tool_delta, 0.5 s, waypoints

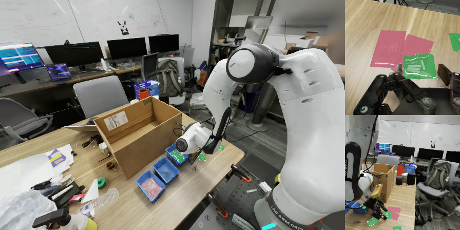R 165 721 603, 44 69 57, 79 0 -61, 63. Camera 738, -3 59 81, 100 5 0

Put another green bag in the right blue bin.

R523499475497491499453
